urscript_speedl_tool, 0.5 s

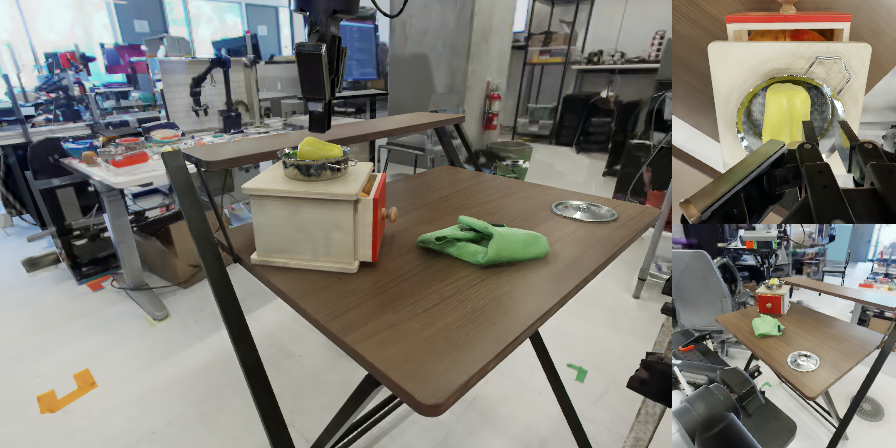R -21 62 474, -10 99 4, -20 2 -98, 21. Camera 248, -1 39 92, 100 4 0

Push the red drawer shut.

speedl(in_tool([0.112, -0.037, 0.005, 0.00, -0.36, 0.02]), a=5)
rq_move(197)
